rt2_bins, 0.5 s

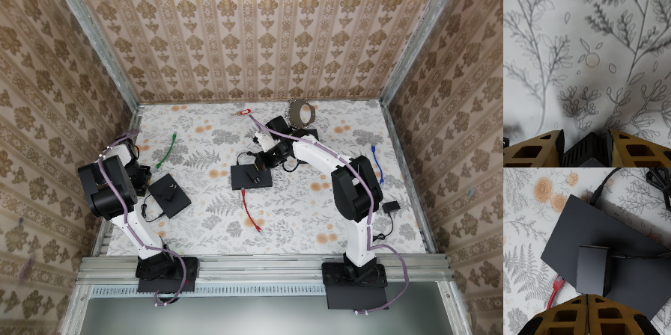R 353 9 102, 7 55 -83, 60 -69 -41, 0. L 286 448 24, -4 5 -100, 100 -7 -4, 31. Camera -161 -9 975, 50 5 -86, 4 -100 -3

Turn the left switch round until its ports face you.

0 128 128 128 128 128 128 255 145 112 134 114 124 105 173
